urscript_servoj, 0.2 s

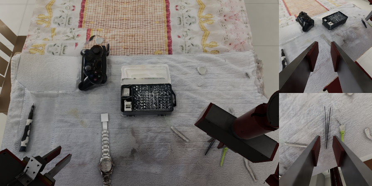R joints 129 -102 -79 -83 -19 120 24, 455 -268 47, 0 1 -100, -57 -82 -1, 24. L joints -77 -106 146 -137 29 91 2, 404 125 143, 62 -41 -67, -55 -83 0, 24. Camera 363 -60 624, 38 1 -92, 0 -100 -1
servoj([2.2539, -1.7849, -1.3719, -1.4560, -0.3289, 2.0893, 0.4160]) # right
rq_move(189) # right
servoj([-1.3500, -1.8588, 2.5512, -2.3874, 0.5085, 1.5892, 0.0297]) # left
rq_move(189) # left

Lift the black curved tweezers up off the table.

servoj([2.2459, -1.7690, -1.3578, -1.4018, -0.3149, 2.0258, 0.4174]) # right
rq_move(188) # right
servoj([-1.3484, -1.8576, 2.5440, -2.3922, 0.5108, 1.5921, 0.0266]) # left
rq_move(194) # left
